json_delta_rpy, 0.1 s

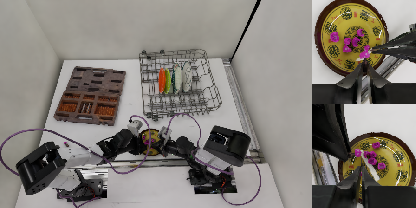R 165 -47 51, 48 83 -27, 84 -52 -11, 2. L 159 0 58, 39 -69 -61, -50 -71 49, 10. Camera -166 -9 984, 52 -7 -85, -10 -99 2

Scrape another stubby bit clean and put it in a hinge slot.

{"right": {"position": {"x": 0.1, "y": 0.0, "z": 0.4}, "grip": 0.00}, "left": {"grip": 0.00}}
